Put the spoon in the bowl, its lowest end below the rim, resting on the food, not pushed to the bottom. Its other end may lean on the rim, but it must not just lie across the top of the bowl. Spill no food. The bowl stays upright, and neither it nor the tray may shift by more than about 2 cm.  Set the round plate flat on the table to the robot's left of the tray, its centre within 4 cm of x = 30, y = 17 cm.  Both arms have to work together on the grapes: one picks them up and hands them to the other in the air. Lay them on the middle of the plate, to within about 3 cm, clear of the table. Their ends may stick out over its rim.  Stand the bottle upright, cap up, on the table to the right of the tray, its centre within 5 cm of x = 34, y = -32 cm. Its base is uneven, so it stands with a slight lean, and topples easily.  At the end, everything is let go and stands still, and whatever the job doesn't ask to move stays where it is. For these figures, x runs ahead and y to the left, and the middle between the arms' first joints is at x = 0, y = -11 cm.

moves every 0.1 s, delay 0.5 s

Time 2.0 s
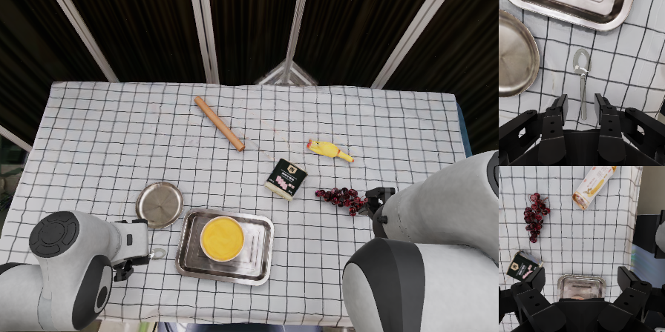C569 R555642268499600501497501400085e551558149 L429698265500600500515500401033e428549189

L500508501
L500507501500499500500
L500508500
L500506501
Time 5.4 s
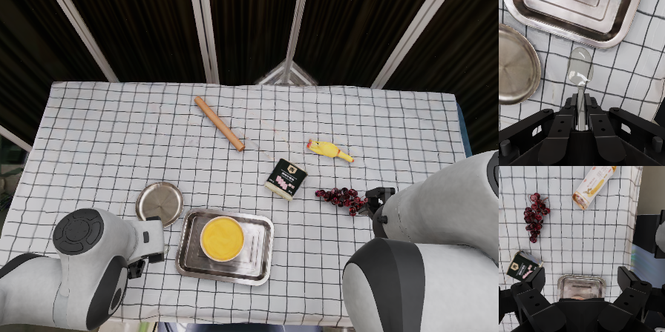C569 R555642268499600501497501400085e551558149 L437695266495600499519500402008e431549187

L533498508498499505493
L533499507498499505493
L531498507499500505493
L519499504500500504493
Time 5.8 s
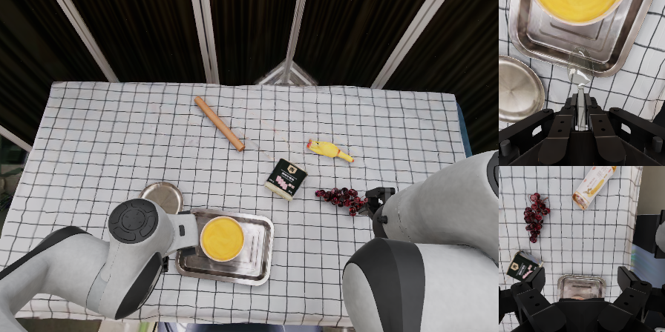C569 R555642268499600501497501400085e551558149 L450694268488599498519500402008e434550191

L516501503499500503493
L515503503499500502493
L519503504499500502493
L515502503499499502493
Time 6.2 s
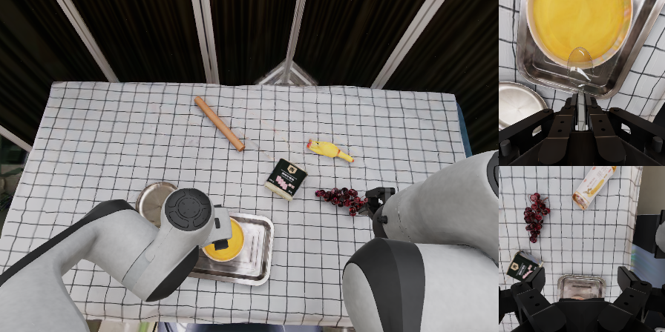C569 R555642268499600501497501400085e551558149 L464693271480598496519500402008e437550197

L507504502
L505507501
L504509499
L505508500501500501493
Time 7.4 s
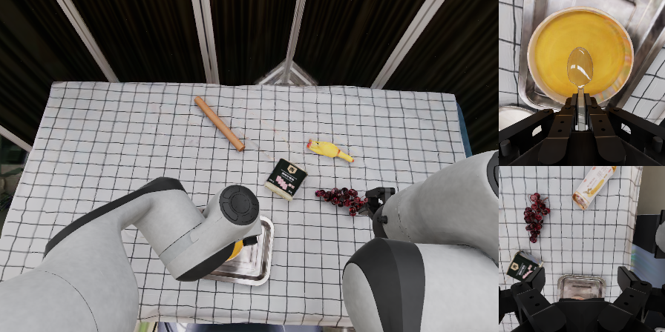C569 R555642268499600501497501400085e551558149 L474698273473596495520500402008e439553211

hold
L501500499500500500516
L501499499499500500516
L500499500499500500516
L500499500499500500507
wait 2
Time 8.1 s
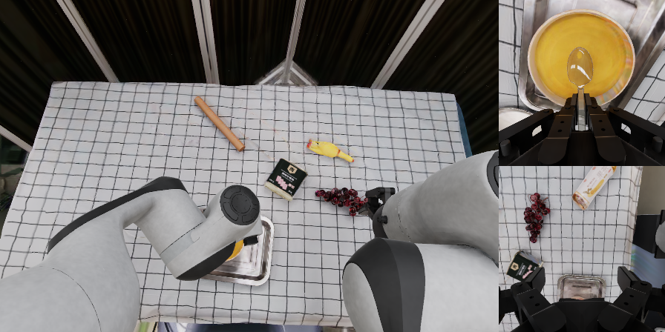C569 R555642268499600501497501400085e551558149 L475698273474596495520500402008e439553212

hold
hold
L497486506499502499500
L493473511498504498500
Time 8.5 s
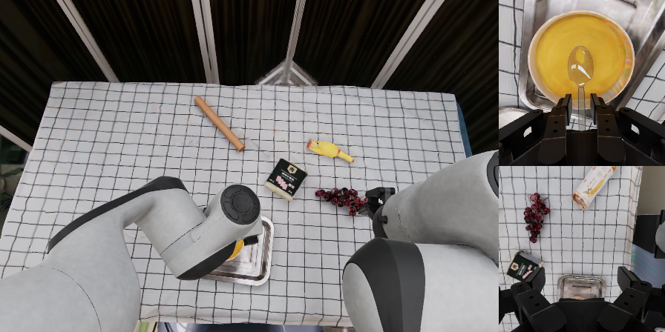C569 R555642268499600501497501400085e551558149 L475698273473596495520500402024e439553212

L485477521497506497500
L481493525495507496500
L481509528494507495500
L482508531494508495500
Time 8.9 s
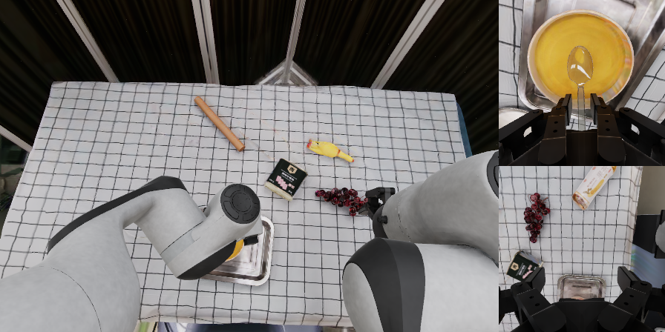C569 R555642268499600501497501400085e551558149 L475697273474596494519499402024e439553212

L483503529495508497500
L483502528495508497500
L481504529495508496500
L481505529495508496500
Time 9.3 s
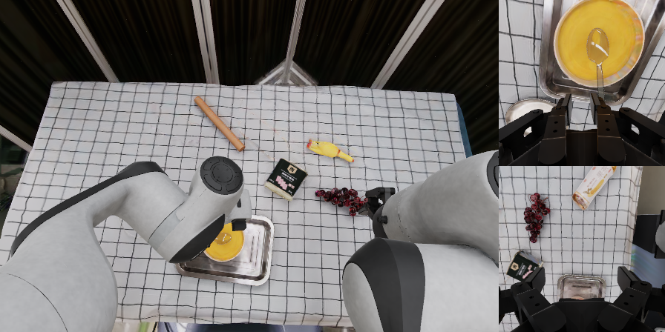C569 R555642268499600501497501400085e551558149 L469691282478597491510493401024e437553210

L482505529495508496500
L483504529495508496500
L481504529494508497500
L481503528494508497500
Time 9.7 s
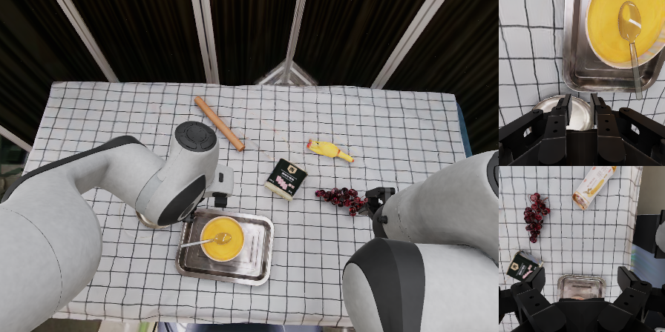C569 R555642268499600501497501400085e551558149 L462693294482597485497485401024e434556221

L490502518497505498500
L492503514498504498500
L491504512497505498500
L488505517497505498500
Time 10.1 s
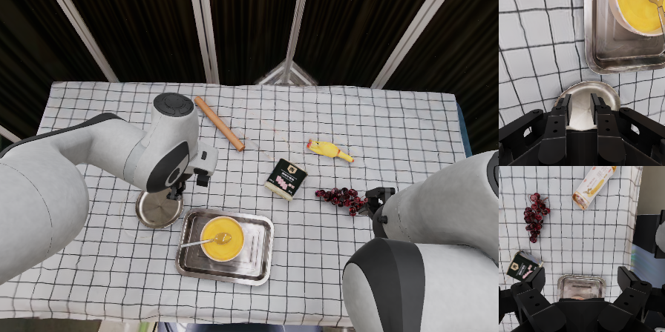C569 R555642268499600501497501400085e551558149 L454695306486597480484477404024e430561231

L491504513498503499500
L496506505499502499500
L498507500499503499500
L497509501
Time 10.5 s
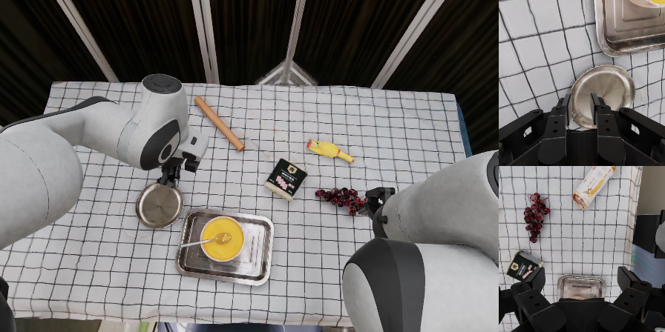C569 R555642268499600501497501400085e551558149 L450696314488596475475473407024e427565238

L497508502499501500500
L497507502499502500500
L497507501
L497507501499502499500
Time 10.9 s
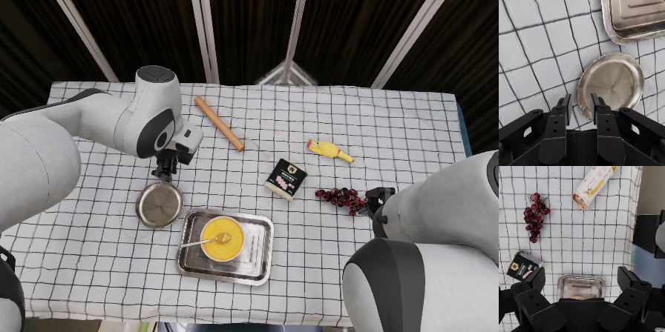C569 R555642268499600501497501400085e551558149 L447699318489596473470471409024e425568242

L498504502
L499502502
hold
hold
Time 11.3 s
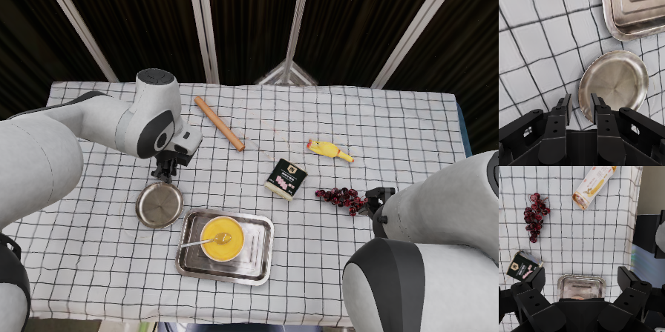C569 R555642268499600501497501400085e551558149 L446702318489595471468469410024e425570244

hold
L498505499
L496510498
L495512498
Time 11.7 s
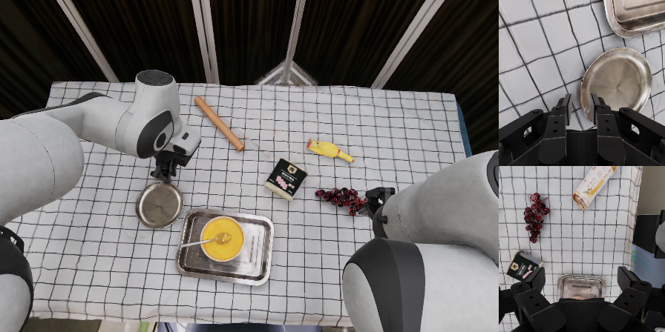C569 R555642268499600501497501400085e551558149 L445704318489595470466469411024e424572246

L495510499
L497505500
L498505500
L499507499
L499508499
L499507499
L499504500501500501476
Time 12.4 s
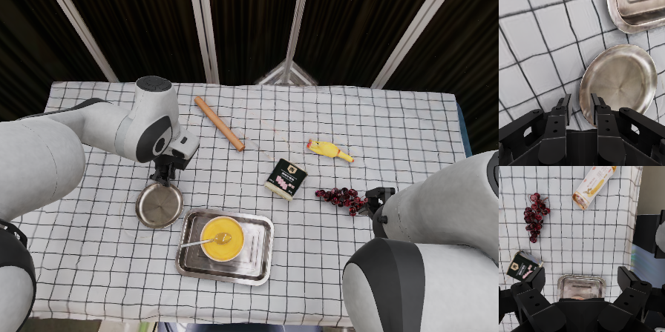C569 R555642268499600501497501400085e551558149 L444708317489595470466468411024e424573247

L499502500501500501476
L499501501501500501479
L499500501500500500489
L499500501500500500495
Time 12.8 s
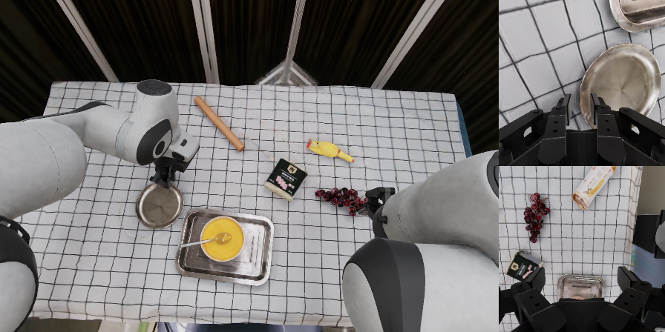C569 R555642268499600501497501400085e551558149 L444710317490595470466468411024e423573247

L500500500500500500495
L500501500500500500495
hold
R506511508500501502500 L499488498
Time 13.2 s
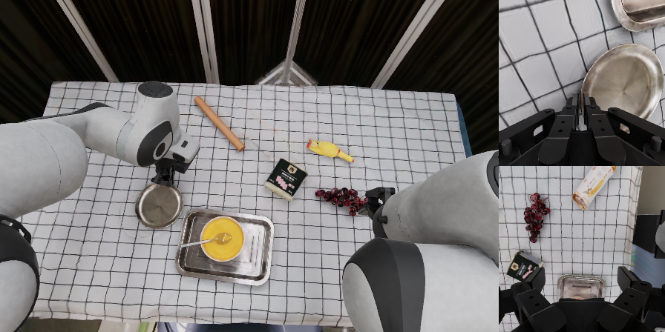C569 R555642268499600501497501400085e551558149 L443711317489595471466469411005e423574248

R512521515500502504500 L498476495
R517529521500503506500 L495474486
R516527521501503505500 L493483479
R514524520501503505500 L492498475
R513524519501503505500 L492501476
R515526520500503505500 L492499476
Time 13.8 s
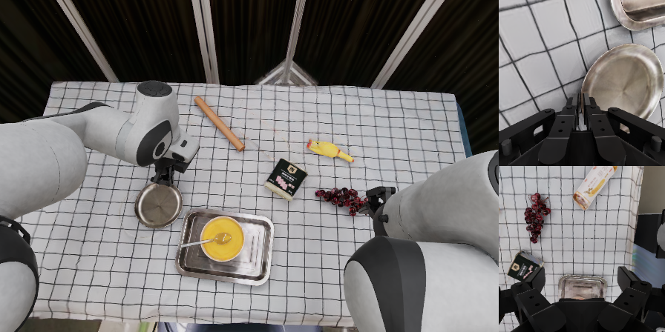C569 R556644270497600501495501400085e552557151 L443709317489595471466469411005e424573246

R515525520500502505500 L492499476
R514524520500502505500 L492500476
R514524520501503505500 L492501476
R513525520501503505500 L492500476
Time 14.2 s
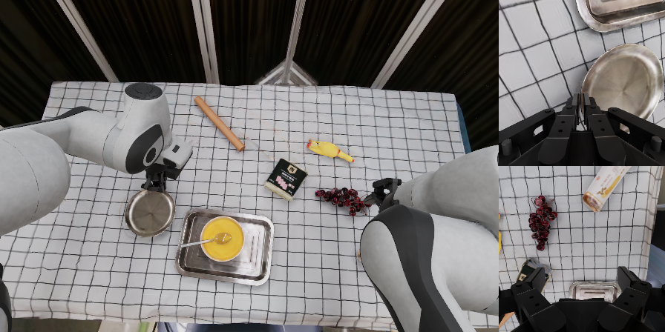C569 R563655277490599502491501400085e554552165 L440703309489595470466468411005e424566239

R514526520501503506500 L492499476
R515525521501503506500 L492499476
R515525521501502505500 L492500476
R512525520501502505500 L491501477
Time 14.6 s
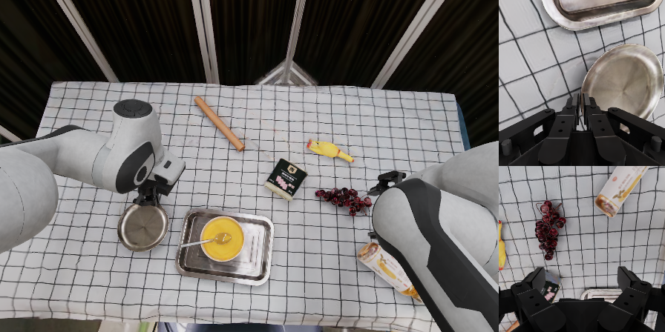C569 R569666285483599503486501401085e556550180 L436703299489595470466468411005e424562233

R511526519500503505500 L491502477
R508516512500502503500 L495501486
R504515509501501502500 L497504491
R500515507501501502500 L498507493
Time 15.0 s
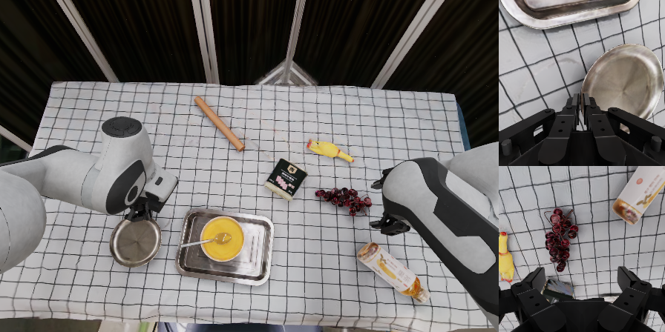C569 R576677292476597505482501402085e558550196 L432703289489595470466468411005e424558227

R502521508500501502500 L497509491
R503515507 L497507494
R500508506501501502500 L498505499
R498507502 L498505500
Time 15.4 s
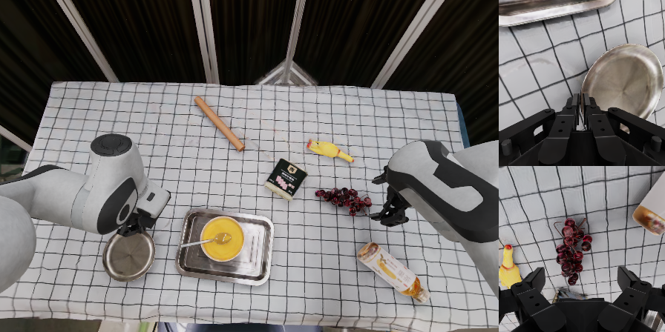C569 R580686298471596506479500402085e559554210 L429704282489595471466469411005e425556222

R498510500 L499507499
R499510501 L499506500
R498507503 L499504500
R499507502500501501500 L499504500
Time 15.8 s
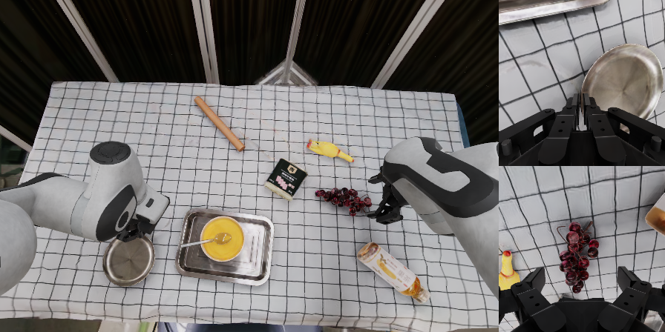C569 R580692301469595507478500403085e559556217 L428707279489595471466469411005e424556223

R499508502 L499504500
R500507502 L500504500
R500503502 L500502500
hold
